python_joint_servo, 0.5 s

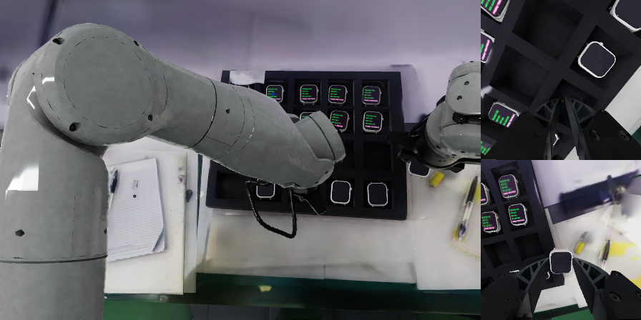R joints 11 -37 -45 -111 163 15 -54, 330 -218 79, 0 0 -100, -27 -96 0, 37. L joints -9 -91 51 -96 -132 33 22, 301 -5 17, -1 0 -100, -87 -50 0, 17. Camera 137 -2 846, 26 14 -96, 3 -99 -14
right.servo_j([0.195, -0.640, -0.783, -1.931, 2.839, 0.254, -0.937])
right.gripper.move(0.037)
left.servo_j([-0.154, -1.586, 0.891, -1.676, -2.305, 0.572, 0.380])
left.gripper.move(0.017)

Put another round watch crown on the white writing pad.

right.gripper.move(0.030)
left.servo_j([-0.152, -1.583, 0.895, -1.678, -2.305, 0.562, 0.381])
left.gripper.move(0.000)
